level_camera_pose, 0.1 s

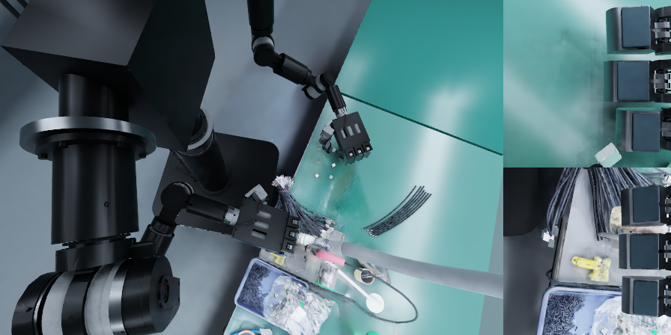R 58 730 75, -12 99 4, -57 -10 82, 30, tips -111 -67 129, -101 -101 127, -78 -121 127, -55 -139 121. L 345 910 366, 2 99 13, 83 6 -55, 10, tips -113 71 127, -93 92 118, -65 104 118, -42 121 110. Base. Camera 920, 0 95 32, 100 0 0
R515682269488599504443490582030t500500500i500500500m500500500r500500500 L586728342502599513583506445010t500500500i500500500m500500500r500500500 B500500500

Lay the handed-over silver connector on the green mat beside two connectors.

R515682269488599504443490582029 L586729342501599513583506445009i499501500
